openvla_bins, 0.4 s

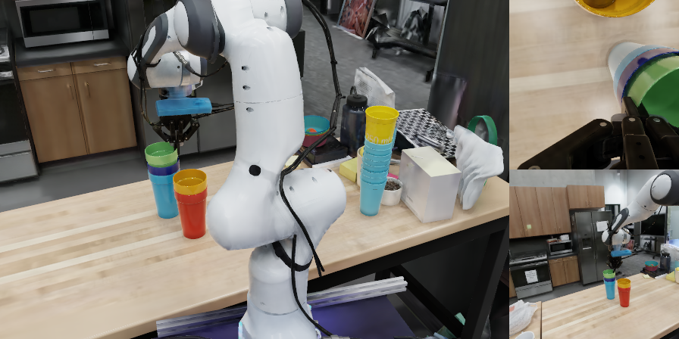R -216 -55 1402, -5 88 47, -96 9 -27, 3. Camera 867, -1 -86 -51

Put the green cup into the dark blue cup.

128 127 128 128 128 128 0
